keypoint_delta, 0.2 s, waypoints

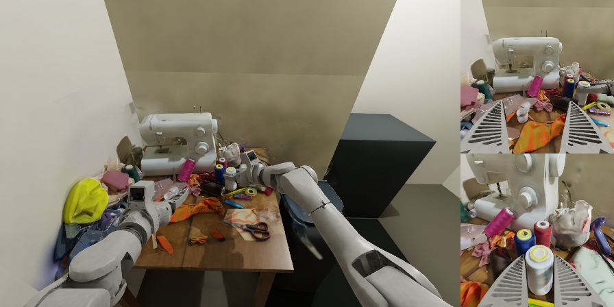R 13 572 654, -49 56 67, 81 0 59, 52. L -203 466 442, 1 39 92, 100 0 -1, 119. Base. Camera 661, 1 57 82, 100 -2 0

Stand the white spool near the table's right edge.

R500494499504500503497500498 L500500500496500500505500500
